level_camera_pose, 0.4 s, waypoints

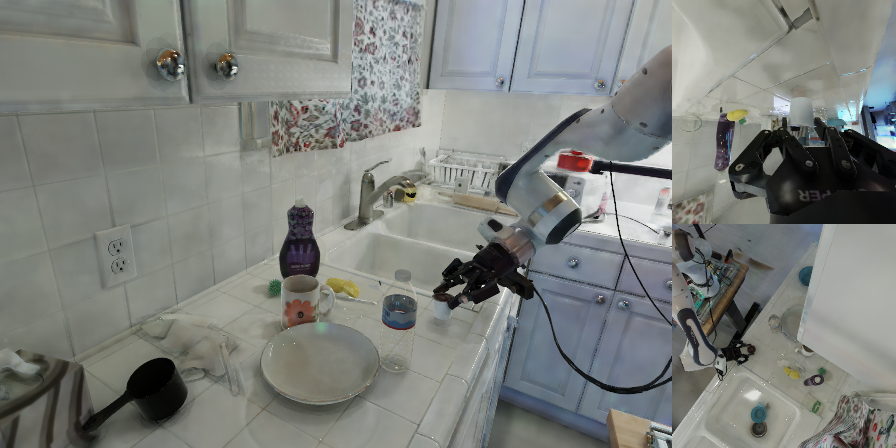R 256 444 765, -80 51 -30, 34 -2 -94, 50. Camera 509, 1 34 94, 100 -3 0
R564611441420551470534498406050

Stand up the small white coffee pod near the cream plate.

R562611443419550469536500407010
